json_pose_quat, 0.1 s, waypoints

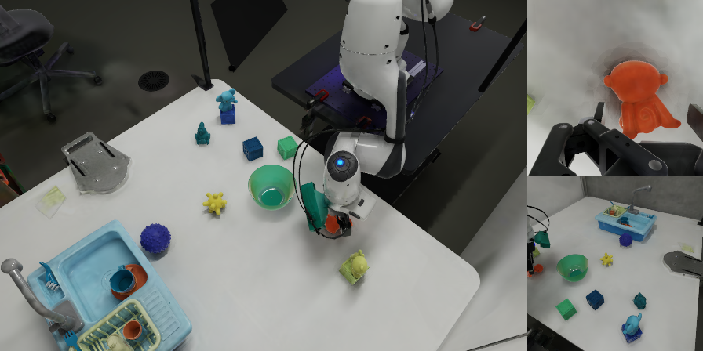R 435 217 34, -21 5 -98, -61 -79 9, 88. Camera 948 384 989, -40 -39 -83, -70 71 0
{"arm": {"position": [0.435, 0.217, 0.034], "rotation": [0.012, 0.939, -0.325, -0.108], "gripper": 0.088}}

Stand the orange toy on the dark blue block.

{"arm": {"position": [0.435, 0.217, 0.045], "rotation": [0.016, 0.941, -0.322, -0.106]}}
